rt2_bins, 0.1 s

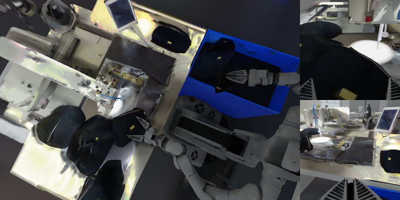R 323 -345 177, 91 25 -33, 27 -96 0, 9. L 731 186 94, 88 -2 -47, -2 -100 0, 119. Camera 617 174 1462, 7 -14 -99, -91 -42 0

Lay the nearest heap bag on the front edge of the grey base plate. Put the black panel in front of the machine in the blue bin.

0 124 126 127 128 129 128 254 129 129 127 129 128 129 1
